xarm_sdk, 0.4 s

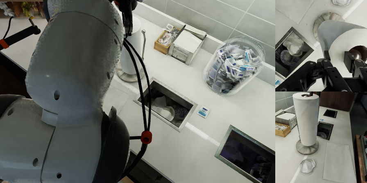R 512 179 348, 4 2 -100, 69 73 4, 32. Camera 122 -180 853, 36 28 -89, 63 -78 1
arm.set_servo_cartesian([511.9, 179.0, 348.5, 177.7, 0.7, 136.5])
arm.set_gripper_position(309)

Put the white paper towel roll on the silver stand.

arm.set_servo_cartesian([469.5, 272.4, 307.7, 176.7, 3.7, 166.4])
arm.set_gripper_position(826)
